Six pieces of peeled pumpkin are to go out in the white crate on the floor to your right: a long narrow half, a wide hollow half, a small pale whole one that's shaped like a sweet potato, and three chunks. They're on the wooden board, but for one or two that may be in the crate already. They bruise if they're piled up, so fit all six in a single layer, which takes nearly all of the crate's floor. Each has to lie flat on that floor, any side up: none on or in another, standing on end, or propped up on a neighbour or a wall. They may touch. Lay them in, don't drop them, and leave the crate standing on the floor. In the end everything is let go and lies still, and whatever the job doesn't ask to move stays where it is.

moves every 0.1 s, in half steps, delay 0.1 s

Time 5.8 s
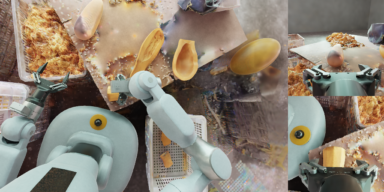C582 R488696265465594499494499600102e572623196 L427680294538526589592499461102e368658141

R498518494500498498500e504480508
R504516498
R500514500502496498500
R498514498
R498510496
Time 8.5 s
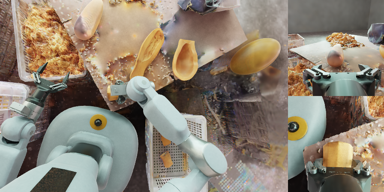C582 R487714264466594499493498600080e571626197 L427680294538526589592499461102e368658141

R498502498500500500460
R498502498500500500460
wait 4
R500484496
R502468494
R511452477
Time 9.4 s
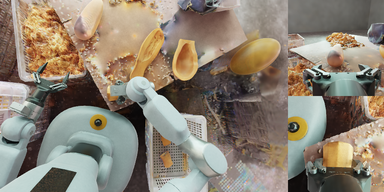C582 R487712262466594498493499600080e572625195 L427680294538526589592499461102e368658141

R520444467
R527454452
R529464446
R530476440500496500490
R530482436
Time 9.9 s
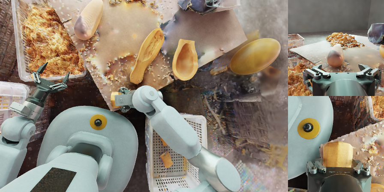C582 R494703251467594499492498600080e578618184 L427680294538526589592499461102e368658141

R530486434500496500490
R530488434500496500490
R530490434500494502490
R532492434500494502490
R532494434498496500490
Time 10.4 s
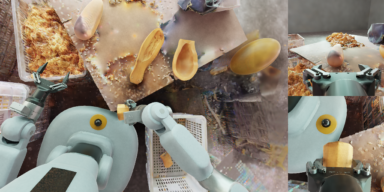C582 R503702235466594498488498599080e583611167 L427680294538526589592499461102e368658141

R530496434498496500490
R530498434500494500490
R532498432
R532498432498494500490
R532498432498494500490
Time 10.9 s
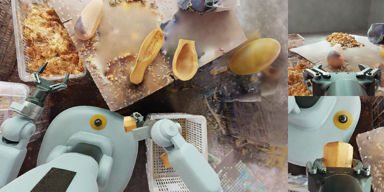C582 R511701218467594496484499599080e584600151 L427680294538526589592499461102e368658141

R532498434500496500490
R532498432500496500490
R532498432498496500490
R530500434498496498490
R530500434498496498490
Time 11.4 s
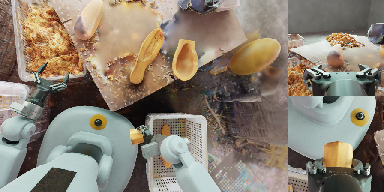C582 R520702203468595495480498598080e582588136 L427680294538526589592499461102e368658141

R530498432498494500490
R532498432
R532498432498496500490e476432465
R532498430e474432473
R534500430498496500490
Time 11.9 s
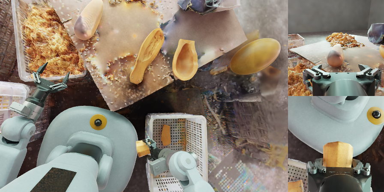C582 R528702187468594493475498597080e576574125 L427680294538526589592499461102e368658141

R532500430498496500490
R534500432498496500490
R536500432498496498490
R536500432
R534500432498498500490
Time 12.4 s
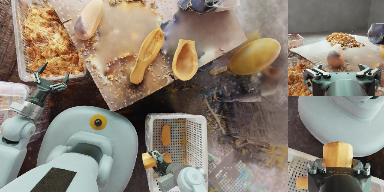C582 R536702170469595492471498596080e569561120 L427680294538526589592499461102e368658141

R536500432498496500490e478454499
R536500432e480456503
R536500428496496498490
R536502430
R536502434498498500490
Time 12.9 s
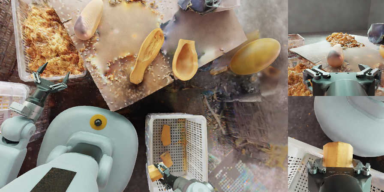C582 R544702154469595490466499594080e564551119 L427680294538526589592499461102e368658141

R536504432498496500490
R538504432e495476516
R536506432498498498490e499476524
R536506426
R534510428496498500490
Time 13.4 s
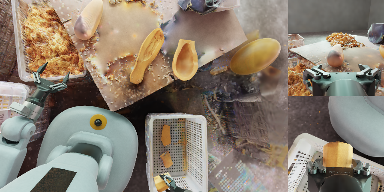C582 R552704138470595489463499593080e563547121 L427680294538526589592499461102e368658141

R534514434498498500490
R524510459e514498525
R518512469e520500531
R518516465
R522516463498498498490
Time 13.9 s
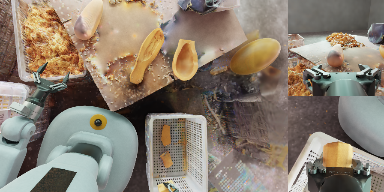C582 R558707127470595488461499592080e565547125 L427680294538526589592499461102e368658141

R516512473
R509514483e515510519
R507516490e519512523
R505514488
R508512492
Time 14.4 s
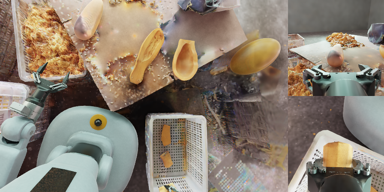C582 R560711123470595488461500592080e568550128 L427680294538526589592499461102e368658141

R508512492
R506514492
R506512494
R506506498e509506511
R506502500e507502512
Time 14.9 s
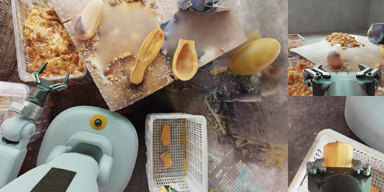C582 R561713122470595488461500592080e570552129 L427680294538526589592499461102e368658141

R504500498
hold
hold
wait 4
R500520500
R500540498
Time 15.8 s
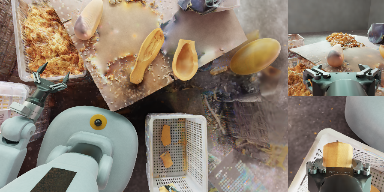C582 R561715122471595488461500592080e572555130 L427680294538526589592499461102e368658141

R496558496
R498566494
R496570494
R498570494
R498570494
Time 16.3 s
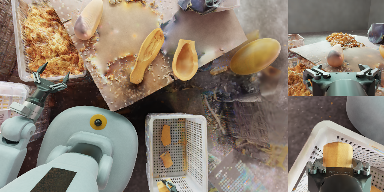C582 R560731121471595488461500592080e578569133 L427680294538526589592499461102e368658141

R498570494
R498568494
R498568494
R498570492
R497570490
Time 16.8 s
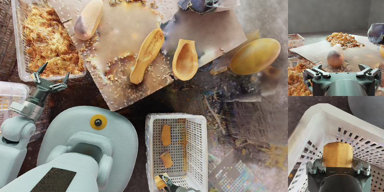C582 R560749121471595488461499592080e582587137 L427680294538526589592499461102e368658141

R499568490
R499568490
R499570490
R499570490
R501570490
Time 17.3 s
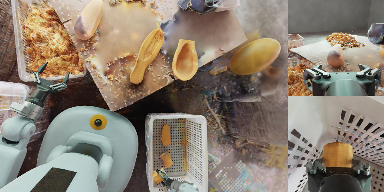C582 R559766120470595488461499592080e582604142 L427680294538526589592499461102e368658141

R502566492e484568499
R502540492e488540493
R502534492
R502538492
R496540498
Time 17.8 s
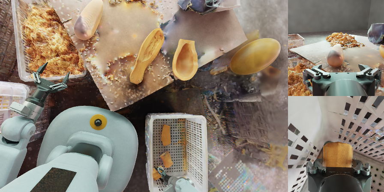C582 R560779120471595488461500592080e579617143 L427680294538526589592499461102e368658141

R498522496
R502516494
R500518496
R498518498
R498516498
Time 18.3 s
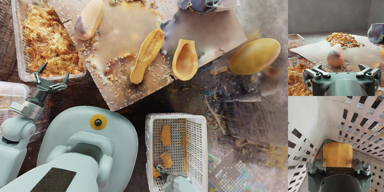C582 R560784120471595488461500592080e577623144 L427680294538526589592499461102e368658141

R500512498
R498512496
R498512496
R498514496
R498508498
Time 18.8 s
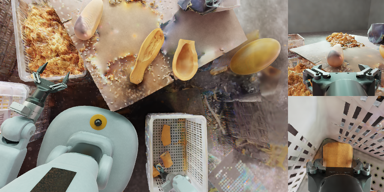C582 R560788120471595488461500592080e576627144 L427680294538526589592499461102e368658141

hold
hold
hold
hold
R498498498498498500514
R498500498500498500512
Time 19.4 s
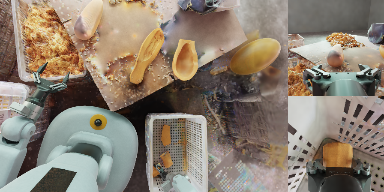C582 R560788119471595487461500592080e576628144 L427680294538526589592499461102e368658141

R498500502500500500510
hold
hold
hold
hold
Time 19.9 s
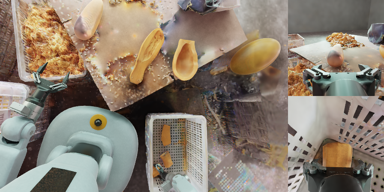C582 R559788119471595487461500592090e576625144 L427680294538526589592499461102e368658141

R502480500
R502458500
R502432500
R496416502
R502426530502504502500
R507442556502508502500
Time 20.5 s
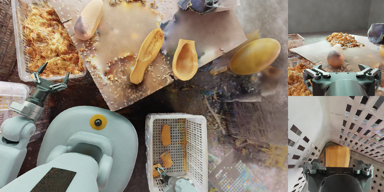C582 R561772119471595486461501592090e581613142 L427680294538526589592499461102e368658141

R510468572504522498500
R512484567506534496500
R509492552506536496500
R511492543504536494500
R510494539504536494500
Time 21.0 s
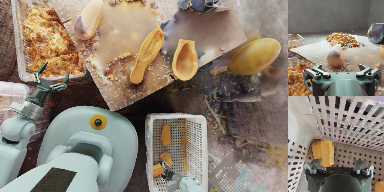C582 R564767135472596498488499599090e582605141 L427680294538526589592499461102e368658141

R508496538502536496500
R508498536502538494500
R508498538502538494500
R506496536502536496500
R508498538502536494500
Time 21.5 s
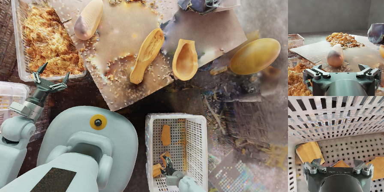C582 R566766145478597509523496597090e582603141 L427680294538526589592499461102e368658141

R508500536500538494500
R504500536500538494500
R506498538500536494500
R504498540500536496500
R509500544500538494505
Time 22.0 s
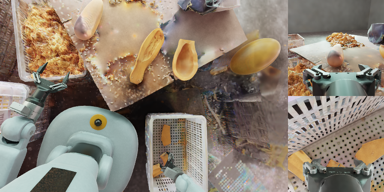C582 R569766154488598514555495583090e582602141 L427680294538526589592499461102e368658141

R509500544500538494505
R505500546500536496505
R507500546498536496500
R507502548498538494500
R505502550500536494500
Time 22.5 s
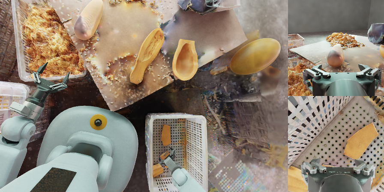C582 R572766163499599513580493559095e582603141 L427680294538526589592499461102e368658141

R503502548500536496500
R507502548498538496500e496516494
R509504548498536496500e496520494
R505506544498538496500
R506506538496538496505
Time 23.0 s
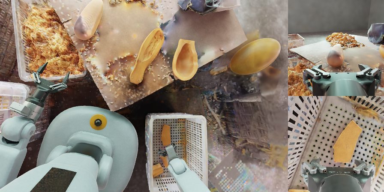C582 R574767173507599508595491528095e582607141 L427680294538526589592499461102e368658141

R505506546496536498505
R509508550498532498505
R513510545498528496500
R512510535498522496500
R507506524500512498500
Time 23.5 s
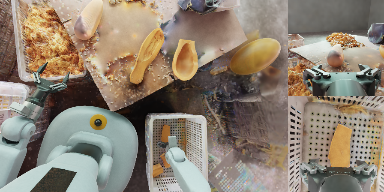C582 R575769182510599502599489501101e581613143 L427680294538526589592499461102e368658141

R507508516500506498500
R507512510498506498500
R505514514
R507512514500504500500
R507512512
